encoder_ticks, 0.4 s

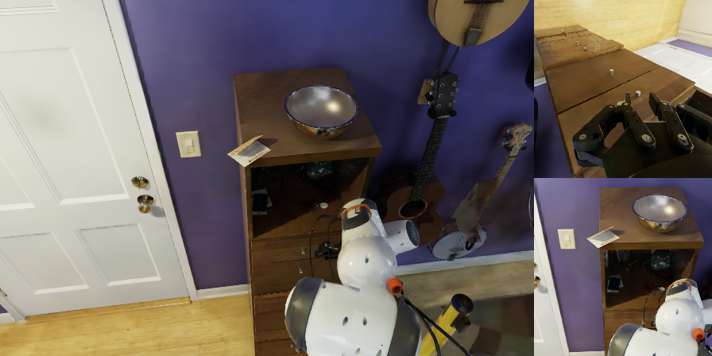R joints -4 4 -23 -132 54 125 -59, 519 -115 201, 34 55 -76, -3 81 58, 36. Camera -172 119 1278, 70 -5 -71, -7 -100 0
1999,2088,1788,541,2666,3469,1382,36

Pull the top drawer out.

1996,2101,1786,551,2690,3466,1355,36
